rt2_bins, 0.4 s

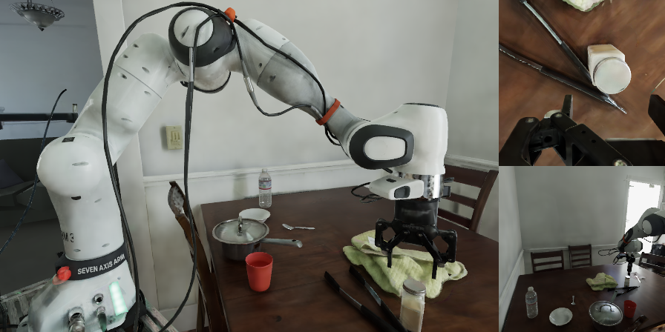R 463 -496 146, -2 -4 -100, 18 -98 3, 78. Camera -137 -623 498, 68 70 -22, 71 -71 -3

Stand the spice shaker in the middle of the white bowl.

0 128 123 128 128 128 127 29
